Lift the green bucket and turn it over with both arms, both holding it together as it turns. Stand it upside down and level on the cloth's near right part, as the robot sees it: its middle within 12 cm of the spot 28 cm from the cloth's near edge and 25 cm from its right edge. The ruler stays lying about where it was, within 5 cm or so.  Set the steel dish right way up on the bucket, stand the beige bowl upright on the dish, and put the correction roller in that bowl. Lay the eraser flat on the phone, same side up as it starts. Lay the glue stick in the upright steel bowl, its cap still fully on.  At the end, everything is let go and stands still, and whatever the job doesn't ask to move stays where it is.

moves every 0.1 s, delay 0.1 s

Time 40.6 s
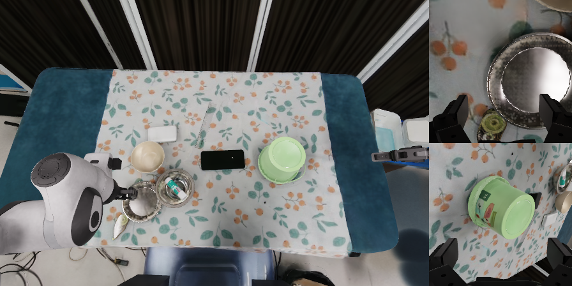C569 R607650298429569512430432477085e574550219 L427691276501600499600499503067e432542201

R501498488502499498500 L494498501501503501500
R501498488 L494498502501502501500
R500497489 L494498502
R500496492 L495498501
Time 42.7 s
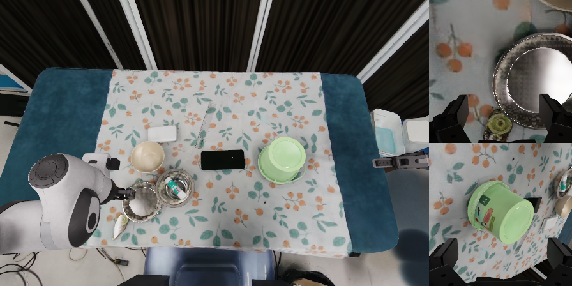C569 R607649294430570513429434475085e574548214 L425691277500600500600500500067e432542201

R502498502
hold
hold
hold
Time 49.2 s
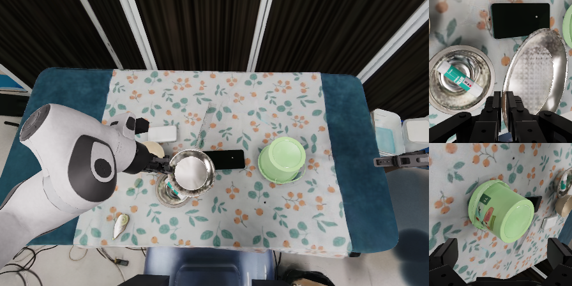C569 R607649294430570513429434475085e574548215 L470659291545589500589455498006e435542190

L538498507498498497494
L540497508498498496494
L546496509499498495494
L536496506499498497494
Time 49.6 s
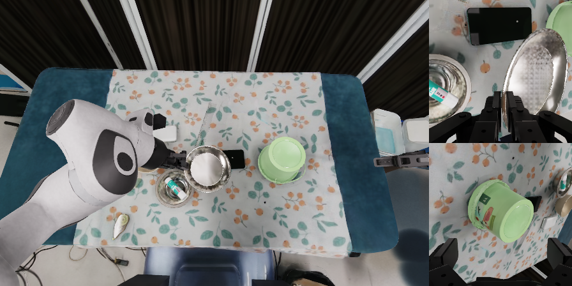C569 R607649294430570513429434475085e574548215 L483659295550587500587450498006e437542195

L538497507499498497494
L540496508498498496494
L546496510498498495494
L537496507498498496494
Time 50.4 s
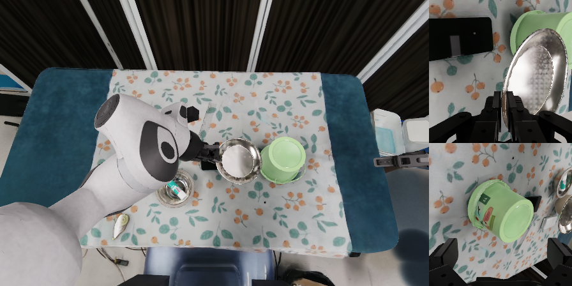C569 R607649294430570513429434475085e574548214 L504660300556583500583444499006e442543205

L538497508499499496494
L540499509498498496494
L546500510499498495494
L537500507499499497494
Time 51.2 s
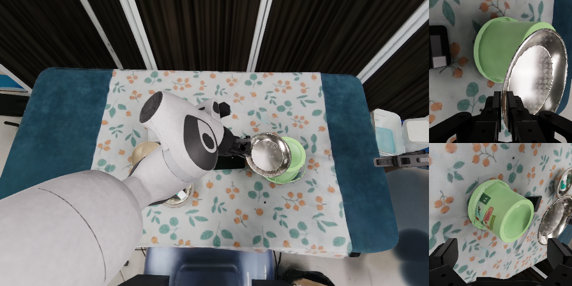C569 R607649294430570513429434475085e574548214 L525663305563578500578437501006e449548217

L532505507501501497494
L527504506501501497494
L524502506501500497494
L521501505501500497494
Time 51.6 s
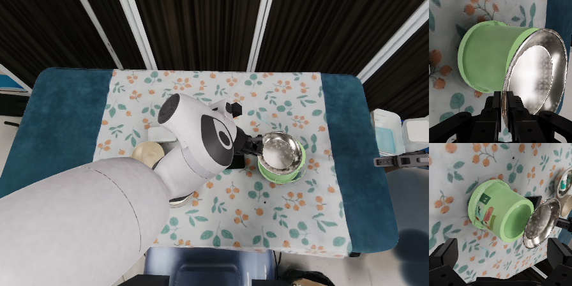C569 R607649294430570513429434475085e574548214 L534667308566575500575434501006e453551224

L519499504
L516497503
L515496502502501498494
L514495502
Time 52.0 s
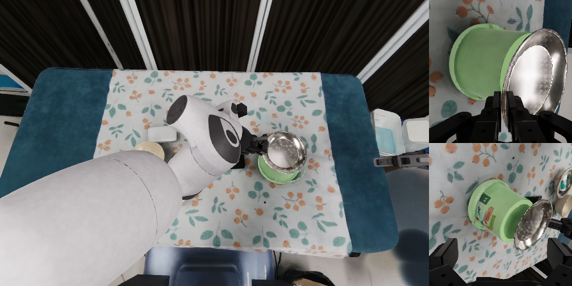C569 R607649294430570513429434475085e574548214 L538670309567574500574433502006e455553227

L514495501
L513496501
L511494501
L509493500
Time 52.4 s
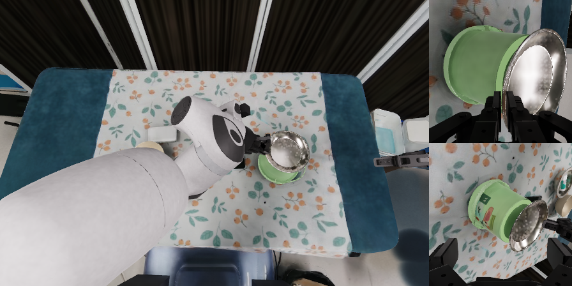C569 R607649294430570513429434475085e574548214 L540671309567574500574433501006e455554229

L507492500
L505491499
L505490499
L504491498
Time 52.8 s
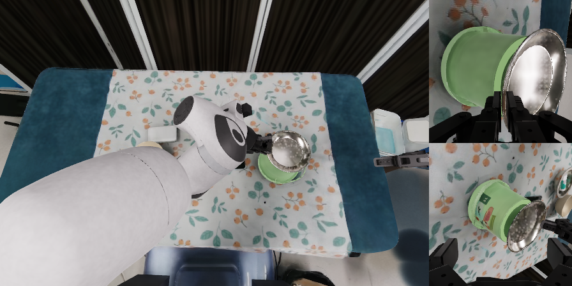C569 R607649294430570513429434475085e574548214 L542671310568574500574432501006e456555229

L502493498
L499494498
L496496498
L495496499
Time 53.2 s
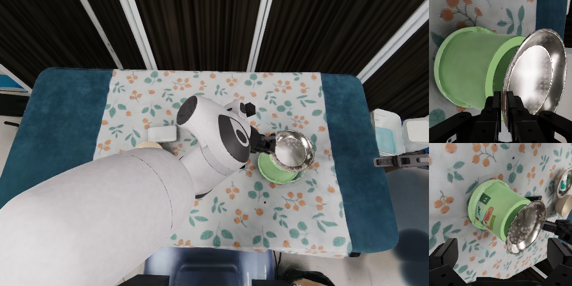C569 R607649294430570513429434475085e574548214 L543670310568574500574432500006e457555229

L496497498
L497498497
L498499495
L498500495
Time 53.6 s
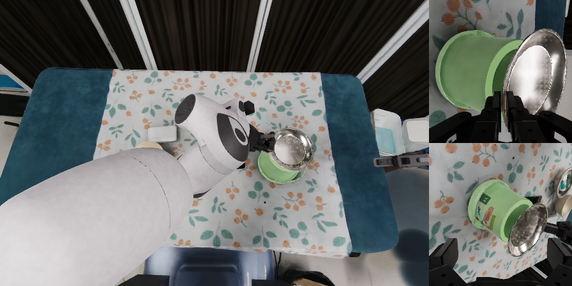C569 R607649294430570513429434475085e574548214 L543669311568574501574432500006e456555228

L499501496
L499500497
L500500499
hold
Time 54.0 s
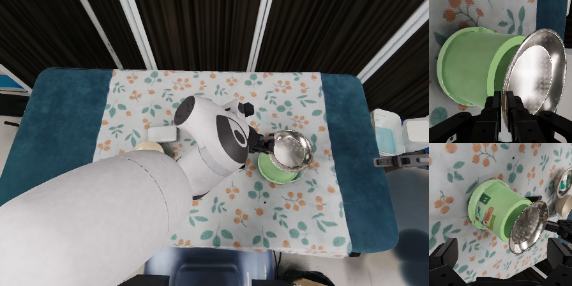C569 R607649294430570513429434475085e574548214 L542669309567574501574433500006e456554228

hold
hold
L501506502
L502512503
L502516504
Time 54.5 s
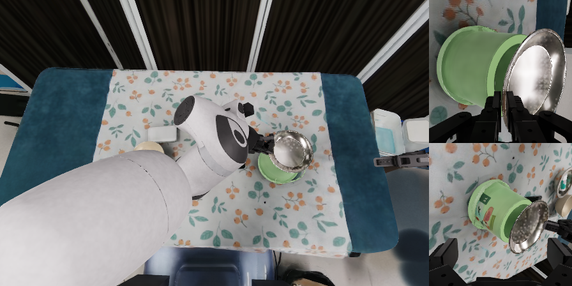C569 R607649294430570513429434475085e574548214 L542669309568574500574432500006e456554228

L503520504
L503521505
L503521506
L503518506501500500520
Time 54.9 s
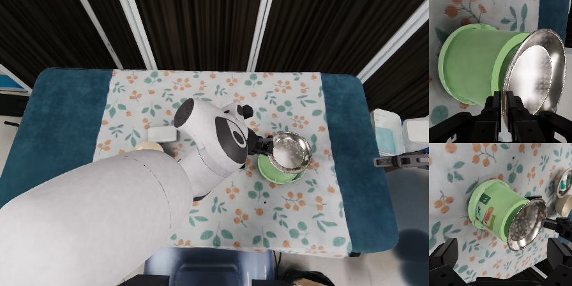C569 R607649294430570513429434475085e574548214 L542672308568573499573432501006e456555228

L504515507501500500520
L504512508501500500520
L504510509502500500510
L504510509
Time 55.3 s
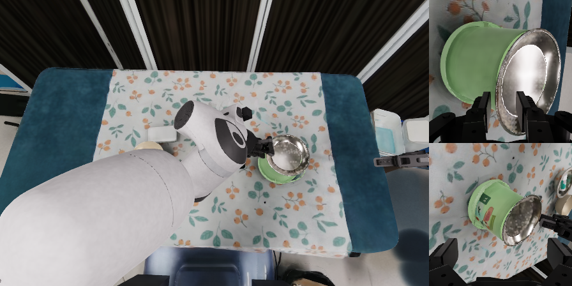C569 R607649294430570513429434475085e574548214 L542673308568573499573432501026e457555229

L504510509
L484497507
L465482505501500502500
L451481503500500503516
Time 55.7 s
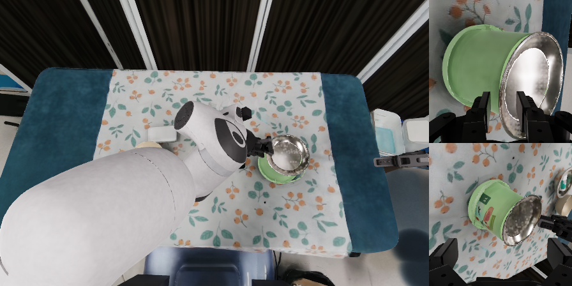C569 R607649294430570513429434475085e574548214 L541674310568573500573432501026e457556230

L441483498500501505516
L438488491499502507516
L451492486498502507500
L454495484498502507500
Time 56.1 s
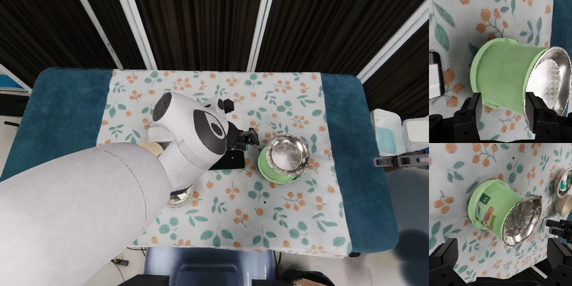C569 R607649294430570513429434475085e574548214 L527672314566575502576434500042e452553228

L454498485498501507500
L449499486497501508500
L456498486497501507500
L454497487497500507500
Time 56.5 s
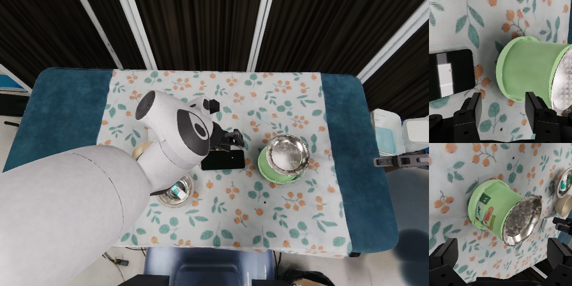C569 R607649294430570513429434475085e574548214 L516673314561579502579439499042e449551225

L452497487497500507500
L448498486497500508500
L457497486497500507500
L455497486497500507500
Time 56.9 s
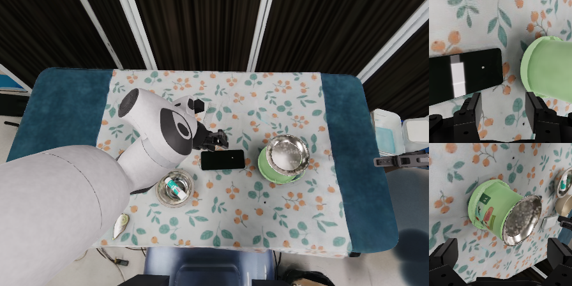C569 R607649294430570513429434475085e574548214 L502675314556583502583444499042e446550224

L454497486497500508500
L449498486497500508500
L458496486497499507500
L456496486497499507500
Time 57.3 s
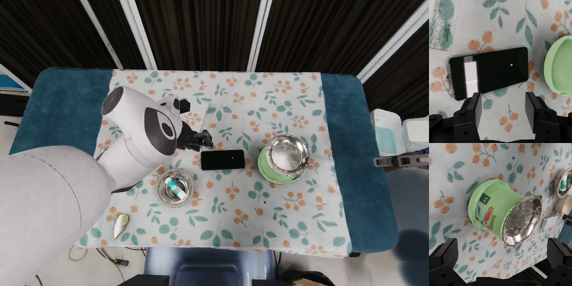C569 R607649294430570513429434475085e574548214 L491676314551586502586449498042e444549223

L454497486497499507500
L449498486497499508500
L458497486497499506500
L457497486497499507500
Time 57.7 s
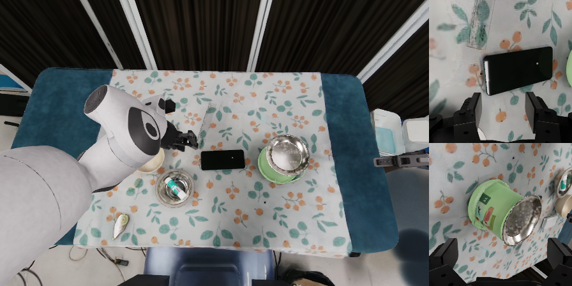C569 R607649294430570513429434475085e574548214 L479677315546589502589454499042e442549222

L456497486497500507500
L451498486497500508500
L460497486497499506500
L458497486497499507500
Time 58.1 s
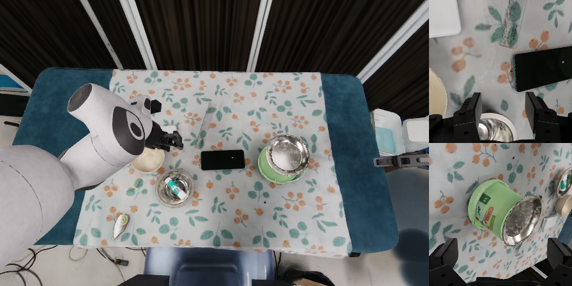C569 R607649294430570513429434475085e574548214 L467679315541591502591459498042e440548222

L456498485497499507500
L451498486497499508500
L460497486497499506500
L459497486497499506500
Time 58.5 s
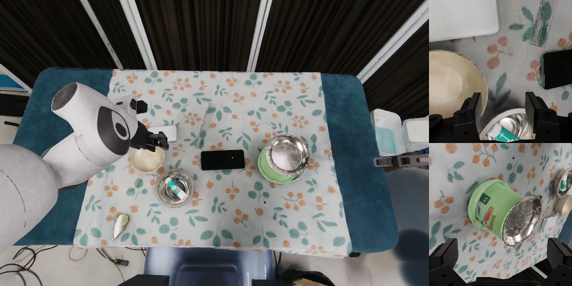C569 R607649294430570513429434475085e574548214 L455680315535594502594465499042e438548222

L457498486497499507500
L454499487498500508500
L461499487498500507500
L465499487498499506500
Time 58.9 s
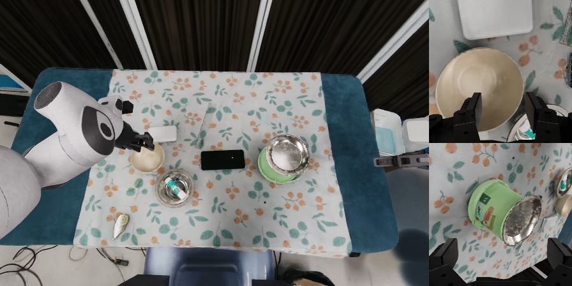C569 R607649294430570513429434475085e574548214 L443681315530595502595470499042e436548222

L470499488498500505500
L472500488498500505500
L475500489498500505500
L478500489498500505500
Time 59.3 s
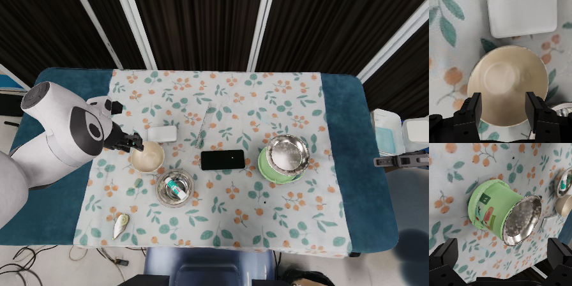C569 R607649294430570513429434475085e574548214 L435681314526597502597474500042e434548222

L481500490498500504500
L483500490498500504500
L484501491498500504500
L484501491498500504500
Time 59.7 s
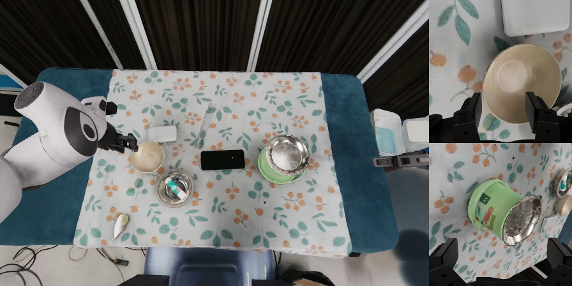C569 R607649294430570513429434475085e574548214 L431681314524597501597476500042e434548222

L484501492498500504500
L486501492498500503500
L489501492498500503500
L491501492
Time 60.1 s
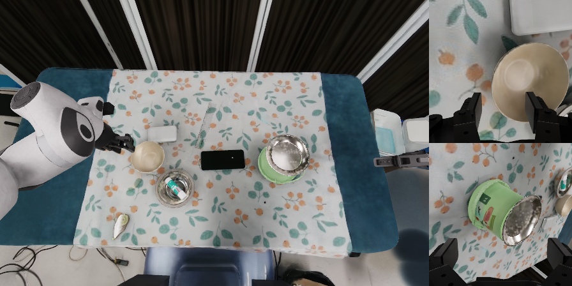C569 R607649294430570513429434475085e574548214 L428681314523597501597477500042e433548222

L493501493
L493501493
L493501493
L494501493
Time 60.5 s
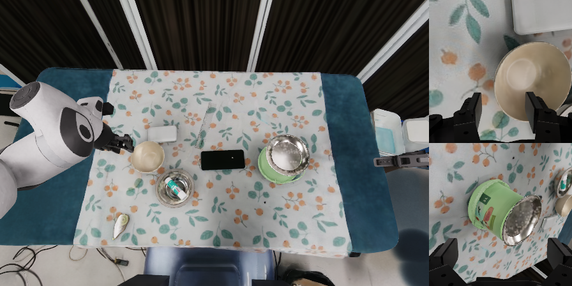C569 R607649294430570513429434475085e574548214 L427682314522598501598478499042e433548222

L497500494
L499500495
L501499497
L502498498
